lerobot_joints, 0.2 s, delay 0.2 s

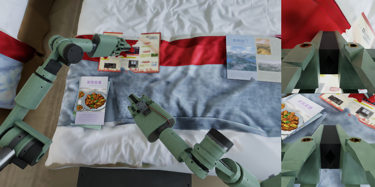R joints 128 -87 -119 -107 19 75 17, 461 4 106, 60 54 -58, 67 -75 0, 0. L joints 31 102 -82 -44 -26 58 -66, 729 64 17, 43 -52 -74, 46 -57 68, 0. Camera 302 -70 734, 27 7 -96, 7 -100 -6
{"right_j1.pos": 127.7, "right_j2.pos": -86.6, "right_j3.pos": -118.9, "right_j4.pos": -107.0, "right_j5.pos": 19.1, "right_j6.pos": 74.8, "right_j7.pos": 17.2, "right_grip.pos": 0, "left_j1.pos": 31.4, "left_j2.pos": 102.0, "left_j3.pos": -82.4, "left_j4.pos": -43.7, "left_j5.pos": -26.0, "left_j6.pos": 58.0, "left_j7.pos": -65.8, "left_grip.pos": 0}

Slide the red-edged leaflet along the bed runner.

{"right_j1.pos": 127.8, "right_j2.pos": -86.9, "right_j3.pos": -118.9, "right_j4.pos": -107.0, "right_j5.pos": 19.3, "right_j6.pos": 74.8, "right_j7.pos": 17.3, "right_grip.pos": 0, "left_j1.pos": 32.1, "left_j2.pos": 101.7, "left_j3.pos": -81.9, "left_j4.pos": -44.8, "left_j5.pos": -25.4, "left_j6.pos": 58.3, "left_j7.pos": -67.3, "left_grip.pos": 0}
